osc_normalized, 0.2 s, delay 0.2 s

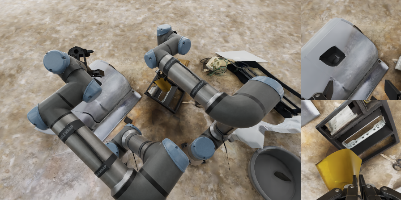R 434 -95 294, -26 -9 -96, 39 -92 -2, 8. L 370 316 438, 48 0 -87, 1 -100 1, 88. Camera -118 36 1047, 47 -3 -88, -6 -100 0

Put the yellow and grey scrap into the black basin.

[-0.111, -0.266, 0.205, 0.002, 0.007, -0.110, 0.99, 0.000, 0.000, 0.000, 0.000, 0.000, 0.000, -1.00]
